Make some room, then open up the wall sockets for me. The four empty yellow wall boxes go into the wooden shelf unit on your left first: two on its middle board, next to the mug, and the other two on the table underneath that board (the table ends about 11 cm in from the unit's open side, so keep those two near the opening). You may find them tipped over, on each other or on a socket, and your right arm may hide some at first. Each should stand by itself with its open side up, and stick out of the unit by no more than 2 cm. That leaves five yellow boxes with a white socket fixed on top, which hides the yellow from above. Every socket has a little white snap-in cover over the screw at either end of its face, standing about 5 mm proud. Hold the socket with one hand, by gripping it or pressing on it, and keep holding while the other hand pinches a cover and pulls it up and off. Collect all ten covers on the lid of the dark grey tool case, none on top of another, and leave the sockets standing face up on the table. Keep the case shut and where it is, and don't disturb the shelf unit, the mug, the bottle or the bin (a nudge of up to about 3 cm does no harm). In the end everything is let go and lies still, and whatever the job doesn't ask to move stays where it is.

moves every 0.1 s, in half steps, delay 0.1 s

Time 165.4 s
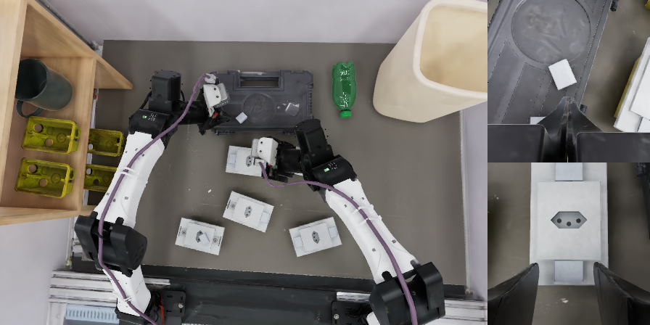C583 R502697272421561509512502599050 L481690301584551518531482407000

R500524502 L566458402471514470500
R500530500 L562452405475514469500
R502536498 L559458407475516469500
R502540498 L556472404473516471500
R502540498 L550476413472516473500
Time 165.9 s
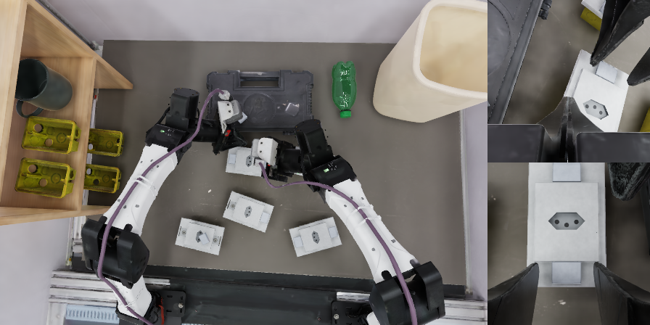C583 R501698273421560509512500599050 L492692286590543503522460411000

R502544498 L541492430478514478500
R502548498 L533500449483512479500
R503546496 L525506464489510484500
R503544496 L519514471492508486500
R508548491491502494500 L514510476494506491500
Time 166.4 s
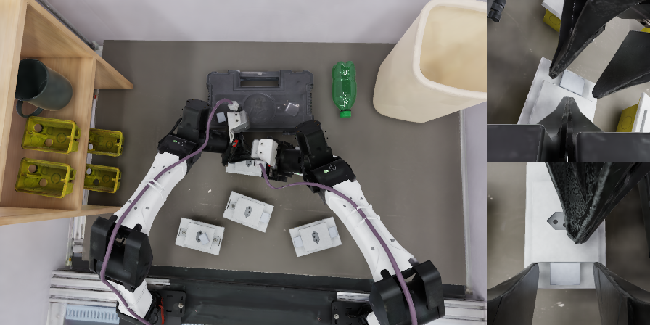C583 R501699273420559510512499599050 L498693278594534495514450415000

R513552486488504490500 L510514475491506492500
R513552486488504490500 L497542471485500505500
R513550486488504490500 L486570467479496517500
R512550488488504490500 L484574467476494518500
R512550488488504490460 L478588466475492524500
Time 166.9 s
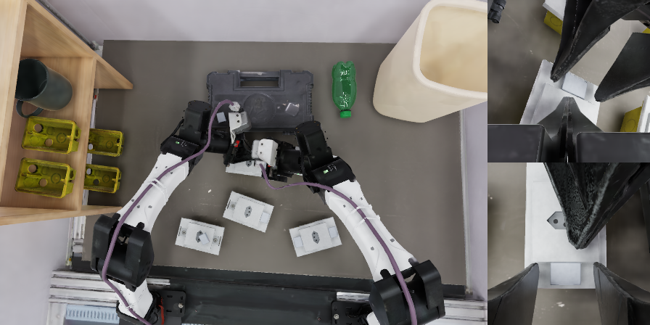C583 R501699273420559510512499599050 L498696278594535496515449416000

R512550488488504490460 L476598463475492528500
R512550488488504490461 L476596463475492528500
R512546488490502490489 L476594463475492526500
R512546488490502490495 L476594463475492526500
R512544488489502492500 L476594463475492526500
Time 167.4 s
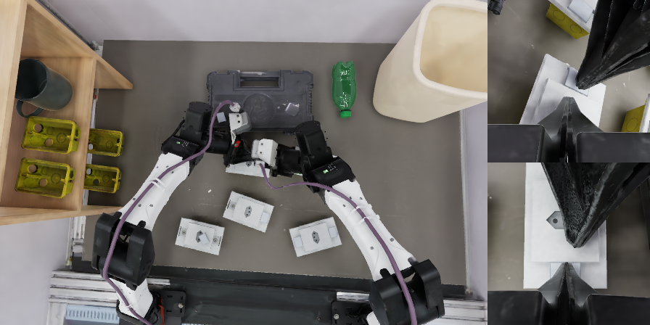C583 R501699273420560510512499599000 L498697277593535496516448416000

R507520493493502495500 L476594463475492526500
R500500498498500500500 L476594463475492526500
R498496500 L476594463475492526500
R495482503502498502500 L476594463475492526500
R493470507505498505500 L476594463475492526500
R490464508505498507500 L476594463475492526500
R488454510507496507500 L476594463475492526500
R488448512508496510500 L476594463475492526500
R486444512510496510500 L476594463475492526500
R483440515512496512500 L476594463475492526500
R481434515514496513500 L476594463475492526500
R481428517516494515500 L476594463475492526500
R480424519516494515500 L476594463475492526500
R480424519516494515500 L476594463475492526500
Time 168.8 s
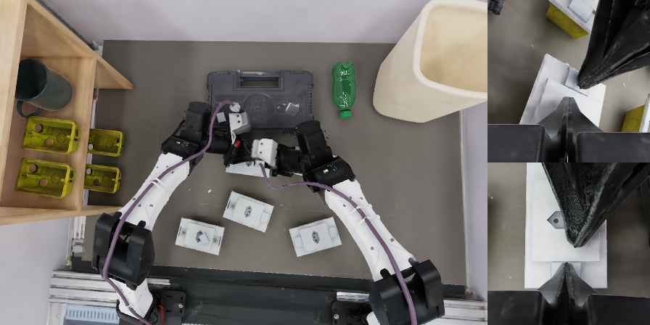C583 R501699273420560510512500599000 L498697277593535496516448416000

R481426517516494515500 L476594463475492526500
R481432513514494513500 L476594463475492526500
R484436511514496513500 L476594463475492526500
R484436511514496513500 L476594463475492526500
R486436512514496513500 L476594463475492526500
R486438512512496512500 L476594463475492526500
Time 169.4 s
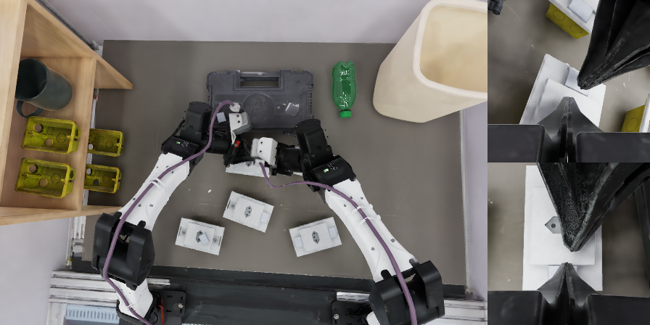C583 R501697274419558510512498599000 L498697277593535496516448416000

R488444512512496510500 L476594463475492526500
R490464508509498508500 L476594463475492526500
R498490502 L476594463475492526500
R500510500 L476594463475492526500
R502516500 L476594463475492526500
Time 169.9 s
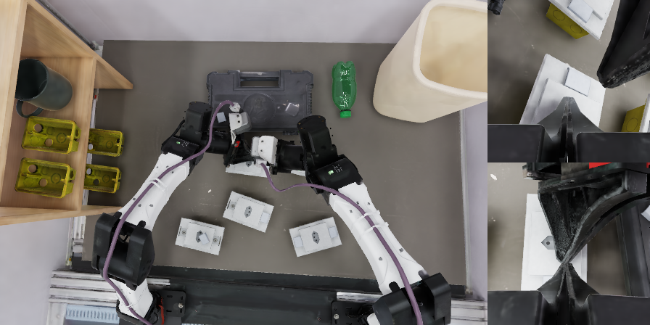C583 R499687276416553512510492599000 L498697277593535496516448416000

R502516498 L476594463475492526500
R502516498 L476594463475492526500
R503518496 L476594463475492526500
R503518496 L476594463475492526500
R503518496 L476594463475492526500
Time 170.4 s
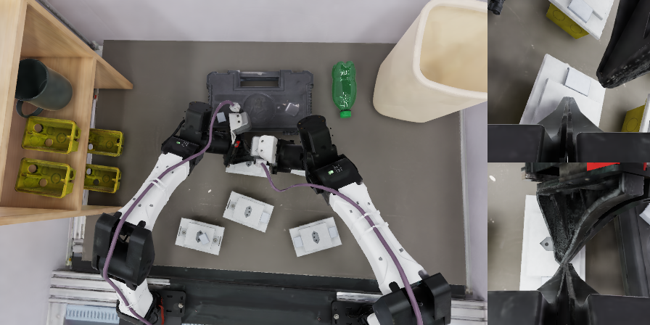C583 R498687276416552513510492599000 L498697277593535496516448416000

R503518496 L476594463475492526500
R503514496 L476594463475492526500
R502512498 L476594463475492526500
R502510498 L476594463475492526500
R502508500 L476594463475492526500
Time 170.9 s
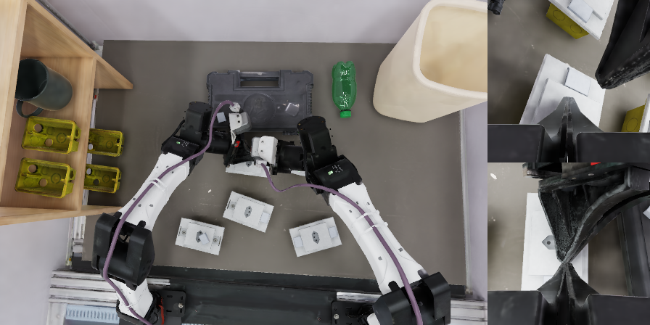C583 R499688275416553512510492599000 L498697277593535496516448416000

R502508500 L476594463475492526500
R502508500 L476594463475492526500
R500508500 L476594463475492526500
R514534490490504490540 L476594463475492526500
R526558480483506483540 L476594463475492526500
R533566475479508480540 L476594463475492526500
R524552480482506485512 L476594463475492526500
R514530490490504490509 L476594463475492526500
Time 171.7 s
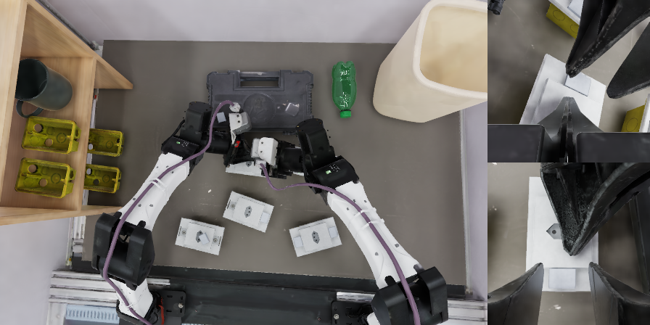C583 R500694273419557511511498599044 L498697277593535496516448416000

R509512497495502493500 L476594463475492526500
R506504499497502495500 L476594463475492526500
R506508499 L476594463475492526500
R504514499 L476594463475492526500
R504520499 L476594463475492526500
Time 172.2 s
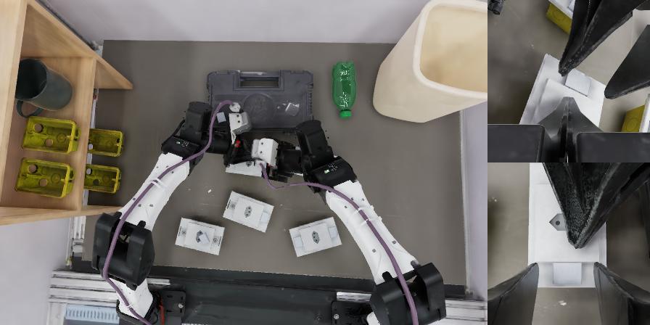C583 R501697273420559510512500599050 L498697277593535496516448416000

R504526501 L476594463475492526500
R504528503 L476594463475492526500
R503526505 L476594463475492526500
R503524505 L476594463475492526500
R504528501 L476594463475492526500
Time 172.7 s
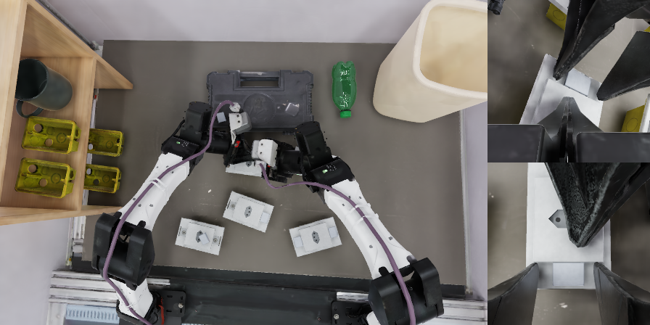C583 R501700273420559509512500599050 L498697277593535496516448416000

R506528499 L476594463475492526500
R509528497497502495500 L476594463475492526500
R514534492492502490500 L476594463475492526500
R521538485488504486500 L476594463475492526500
R521538485488504486500 L476594463475492526500
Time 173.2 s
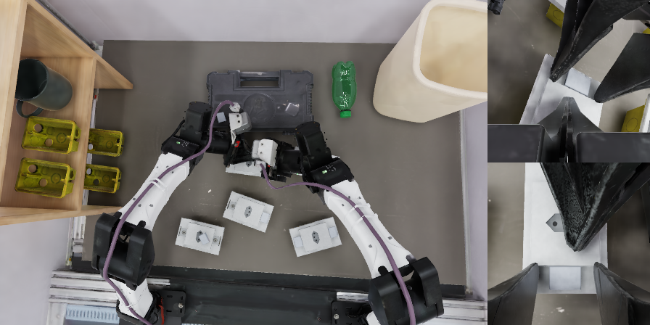C583 R501700273419558510512499599050 L498697277593535496516448416000

R519538485488504486500 L476594463475492526500
R519538485488504486500 L476594463475492526500
R519538485488504486500 L476594463475492526500
R521538485488504486500 L476594463475492526500
R521538487488504486500 L476594463475492526500
R519536485488502488460 L476594463475492526500
R517534487490502488460 L476594463475492526500
R518534489490504486460 L476594463475492526500
R516534491492502488475 L476594463475492526500
R518534491492502488475 L476594463475492526500
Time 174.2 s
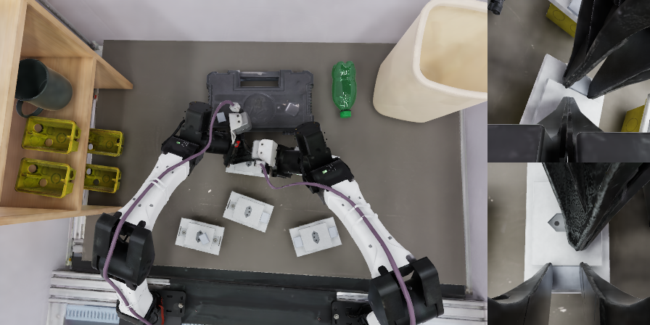C583 R501700273419558510512500599026 L498697277593535496516448416000

R518534491492502488475 L476594463475492526500
R516534491492502488490 L476594463475492526500
R516534491492502488490 L476594463475492526500
R516534491492502488490 L476594463475492526500
R518534491492502488490 L476594463475492526500
R518534491492502488490 L476594463475492526500
R518534491492502488490 L476594463475492526500
R511510496495502491490 L476594463475492526500
R504486503501500496490 L476594463475492526500
R499470506504498501490 L476594463475492526500
R496452509508498503490 L476594463475492526500
R489432514513496508490 L476594463475492526500
R484412520518496511490 L474594463475492526500
R484412522518496511490 L474594465475492526500
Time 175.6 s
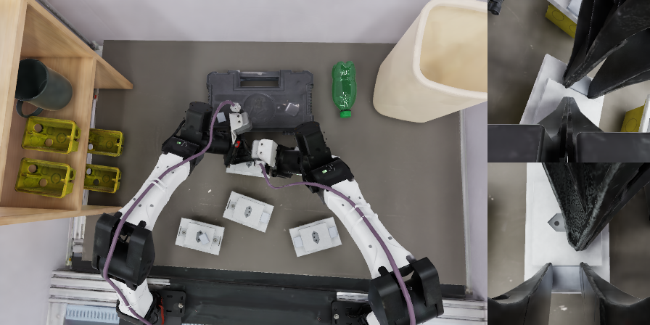C583 R501700273420559509512501599026 L499697277593535495516447416000

R484414522518496513490 L474594465475492526500
R484414522518496513490 L474594465475492526500
R482414523520494514490 L474594465477492526500
R482414523520494514490 L474594465477492526500
R482414523520494514490 L474594465477492526500
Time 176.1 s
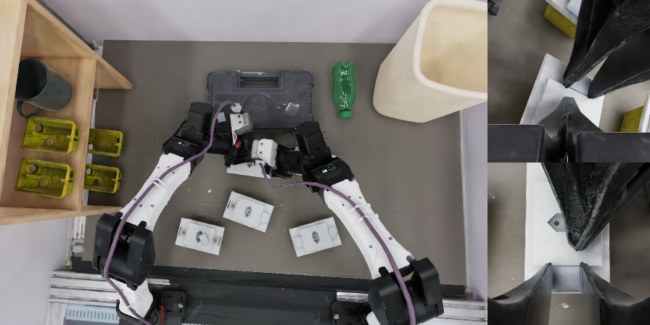C583 R501700272420560509513502599026 L499697277593535495515447416000

R482416523522494516490 L474594465475492526500
R482428519520494514490 L474594465475492526500
R489456506512496510490 L474594465475492526500
R496490501505498505490 L474594465477492526500
R500516498 L474594465477492526500
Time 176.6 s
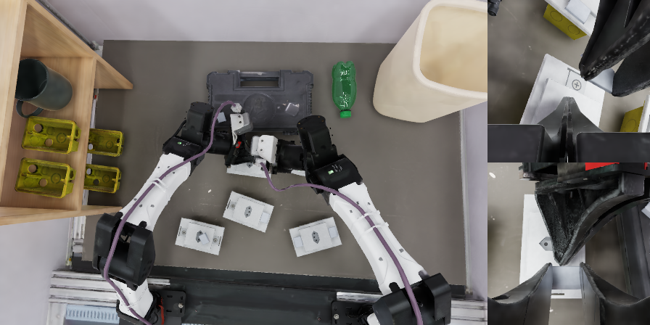C583 R499687276416553513511492599026 L499697277593535495515447416000

R503524496 L474594465477492526500
R503526494494500497490 L474594465475492526500
R505526493492500497490 L474594465475492526500
R505526493492500497490 L474594465475492526500
R505526493492500497490 L474594465477492526500
R505524493492500497490 L474594465477492526500
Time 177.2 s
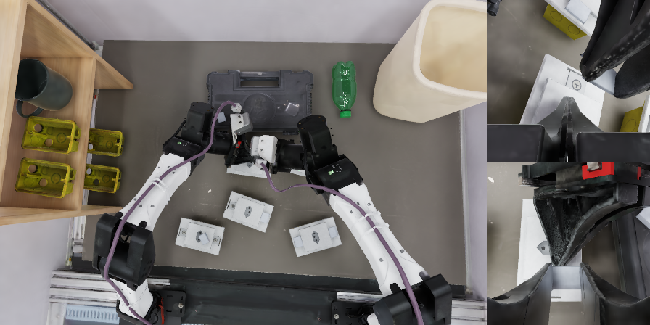C583 R498686276416552513510491599026 L499697277593535495515447416000

R503520494494500497490 L474594465477492526500
R503516496 L474594465475492526500
R503512496 L474594465475492526500
R502508498 L474594465475492526500
R502504498 L474594465477492526500
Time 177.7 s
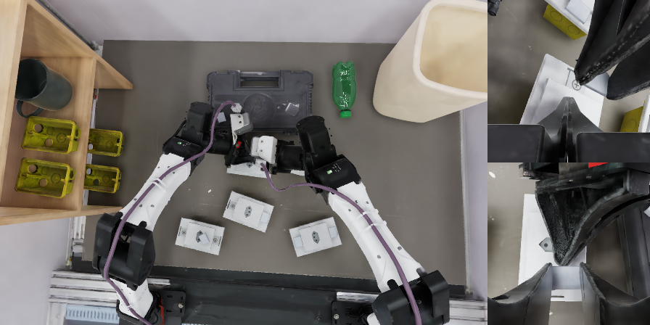C583 R499689276416553512510493599026 L499697277593535495515447416000

L474594465477492526500
L474594465477492526500
L474594465477492526500
L474594465475492526500
L474594465475492526500
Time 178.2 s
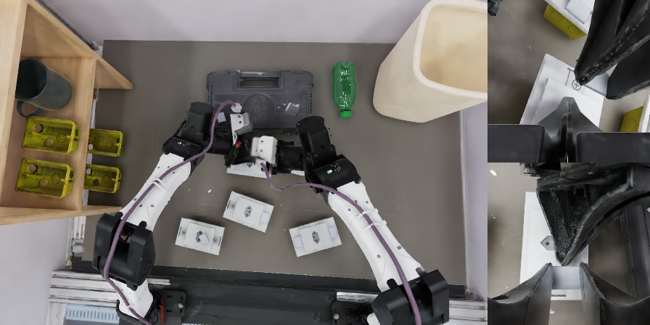C583 R499689275416554512510494599026 L499697277593535495515447416000

R508476526500514502490 L479558470482494519500
R515454551499528506490 L484520477487496514500
R512452581501538508490 L487496481492498509500
R503452608504544511490 L490470486497498504500
R493458619508542510490 L494450491502500500500
R487470620508542510490 L493444493502500500540
R489474622508544510490 L493436495504500499540
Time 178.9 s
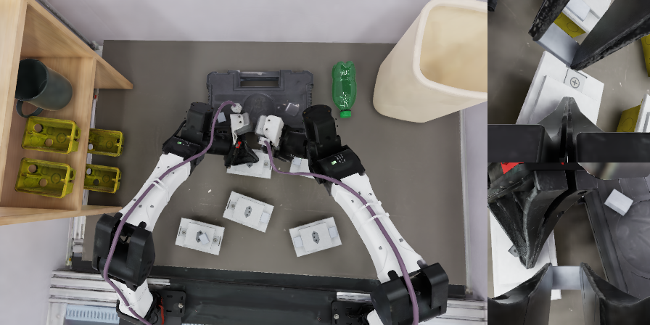C583 R500687286418552524527498596026 L499697276593537494516446418003

R491470620508544510490 L492432497506500499540
R492466625510544512490 L489442496511502504513
R494464627512546512490 L484440497517504507509
R494464623512544512490 L484434499525508507500
R495480617510546512490 L472440497531512510500
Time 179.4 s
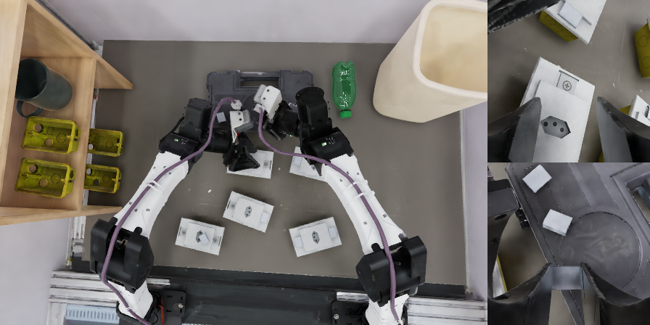C583 R498690304423550539546501589026 L498692277592538494517448416050

R496492615510546512490 L462448495537514511500
R497494597510542510490 L459458493534514512500
R499502575512536510490 L449470491536516515500
R498504555513532508490 L445476492540520515500
R497490542515524509490 L441482491544526516500
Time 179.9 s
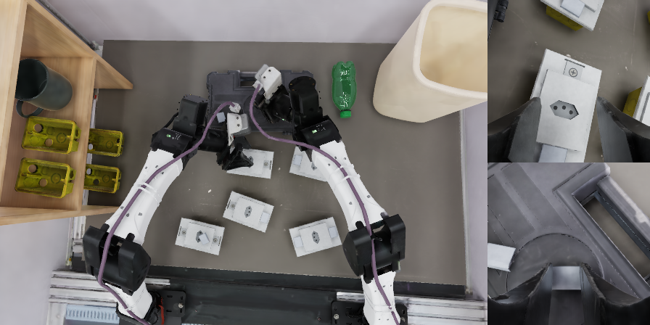C583 R498696317430548553562503579026 L494689278589545494513464408050

R496494532511518506490 L437484489546528516500
R498492524509514506514 L444490486546532516500
R497492520508510503510 L453496481542532516500
R497492516508510503510 L465490482534528512500
R497490516508508503500 L477488484527522509500
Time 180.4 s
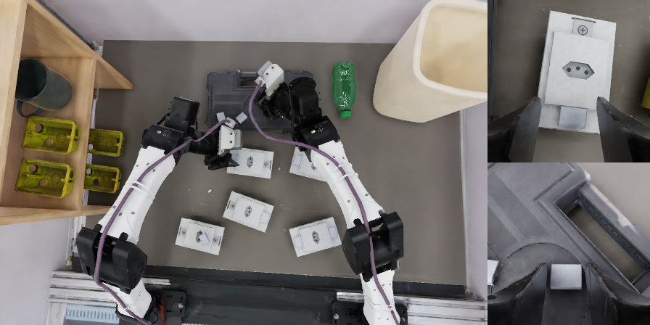C583 R498696320433546558567502575036 L485693277583555492500486401050

R498486514508508503500 L482488487519516505500
R494486509506504501500 L486490487515512505500
R495488507 L488494486511510504500
R494492501 L489498484509508504500
R494494499 L489502482508508503500
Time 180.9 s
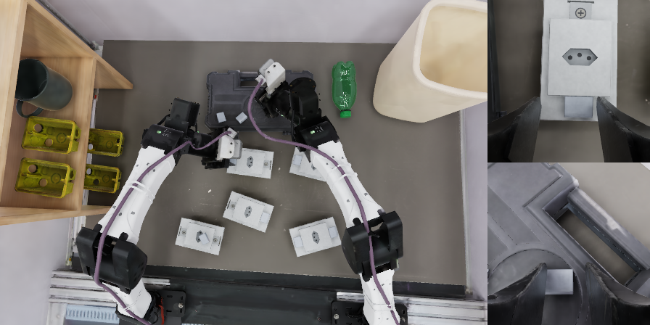C583 R499696322435544562570501572036 L483695278580559492491497400050

R494494499 L491500480504508503500
R496494499 L493498481502506500500
R498494502 L493494481
R500494502 L494494479
R500494502 L494494479
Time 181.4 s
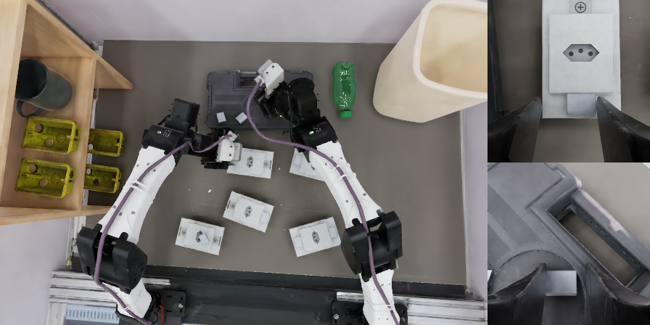C583 R498696322435544562569501572036 L483696278579560492489501401050

R500494502 L494494479
R500496500 L495492481
L497488485
L497484491
L499486496
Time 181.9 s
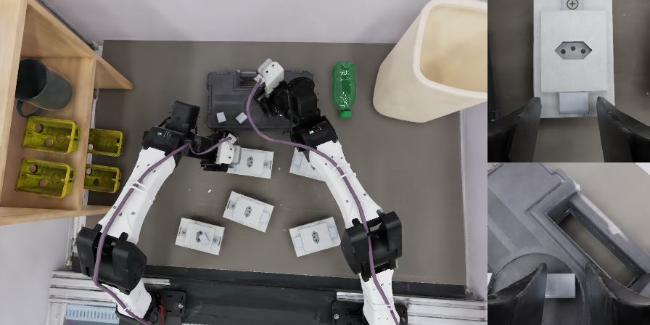C583 R498695323435543563569500572036 L482697276579560490488500401050

L500492498
L500502498
L500504498
L500504500
hold
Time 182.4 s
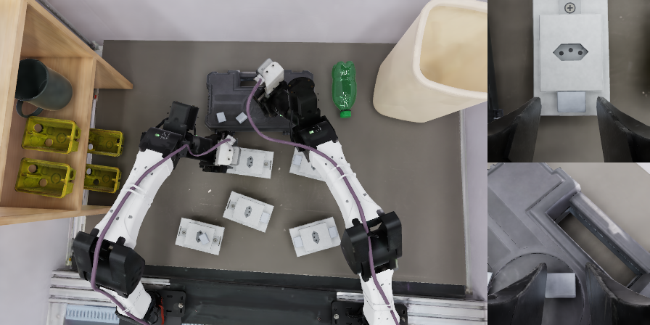C583 R498695323435543562569500572036 L482695276579560491487501401050

hold
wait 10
R500472498500498502500 L505506495
R501444496497496504500 L510510488
R493432470490488508500 L506510489
R485416447487480516500 L503506492
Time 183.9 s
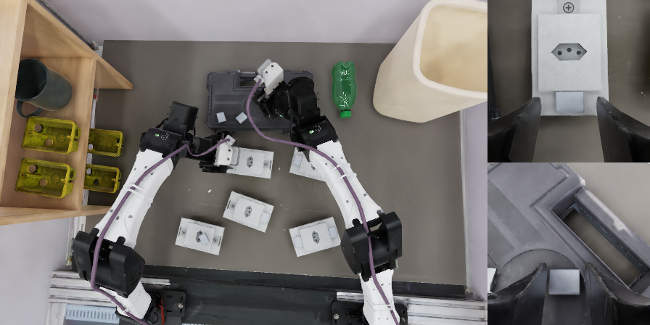C583 R497694321433545559567503574036 L482697274579560489488499401050

R485424436485478518500 L504496503
R484430418482476521464 L506494503
R484438408480474523464 L506494503
R484456406478476520477 L506494503
R482464405478474522500 L506498503
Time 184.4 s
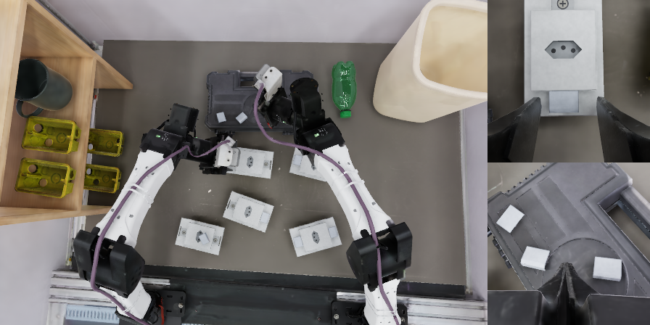C583 R494689310423545545556515581000 L482697274579560489488498401050

R481468403478474522500 L506504503
R480466407478476522500 L506506503
R478460407480476523500 L506512503
R476454408481474525500 L506518501
R475452410484476523500 L504522499
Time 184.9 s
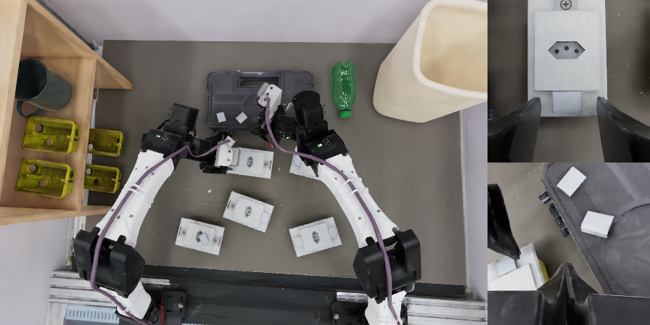C583 R492692292413544524542536583000 L482697275580560490488500401050

R469462409483474525500 L505526497
R464472404481472525500 L504530499
R467476413484474523500 L504530499
R469490436486478522500 L504532499
R469500458489482518500 L505536497
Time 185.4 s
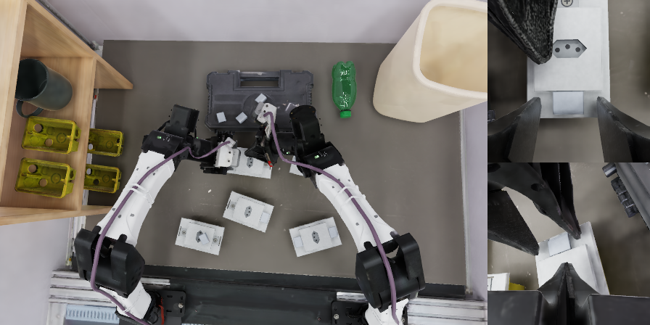C583 R488695277407537506526552581000 L482699275580560491488502401050

R474502477495486515500 L503534496
R478518484496490511500 L503530496
R484524487495494507500 L495534493495498507500
R488518488495496505500 L490540488492498513500
R500540486489502494500 L490540488492498513500
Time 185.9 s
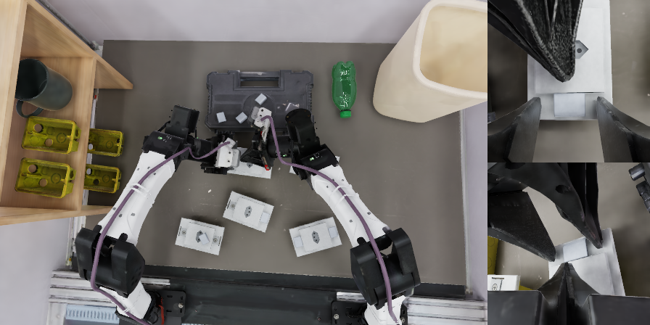C583 R485695276405532502520553582000 L482699275580559491488502401050

R511566482481508482500 L490540488492498513500
R513574482479510480500 L490540488492498513500
R520594477474512475500 L490540488492498513460
R521604471472512473500 L490540488492498513460
R521598473474512475500 L490540488492498513460
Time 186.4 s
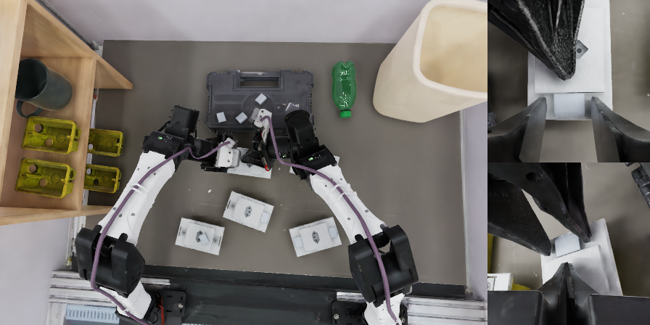C583 R486698275406534503523555580000 L482699275580559491488501401033

R521596471474510475500 L490538490494498513475
R519594471474510475500 L492538490494498513475
R519594471474510475500 L489538492494498511475
R521594471474510475500 L495514495497498506490
R521594471474510477500 L500496498500500502490
R519594471474510477500 L502490498500500500490
R519594471474510475500 L504478503502500498490
R519594471474510475500 L505468505503500496490
R521594471474510475500 L507464505505500495490
R521594471474510477500 L511456508507502493490
R519594471474510477500 L513450508508502491490
R521594471474510475500 L513446508508502489490
R519594471474510475500 L514440511510502488490
R521594471474510475500 L516434511510502488490
R521594471474510475500 L518430511511502486490
R519594471474510477500 L518430511511502486490
R521594471474510475500 L518430511511502486490
R519594471474510475500 L518430511511502486490
R519594471474510475500 L518430511511502486490
R521594471474510475500 L518432511511502486490
